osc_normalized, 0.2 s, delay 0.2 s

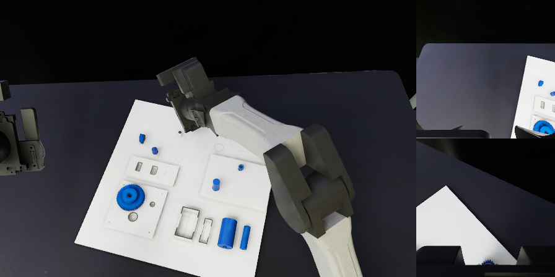R 503 9 22, 58 29 -76, 45 -89 1, 18. L 337 312 219, 71 1 -70, 0 -100 -2, 73. Camera 2 10 820, 49 -5 -87, -9 -100 0

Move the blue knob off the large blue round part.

[0.025, 0.011, 0.087, 0.015, -0.041, -0.002, 0.02, 0.000, 0.000, 0.000, 0.000, 0.000, 0.000, -0.98]
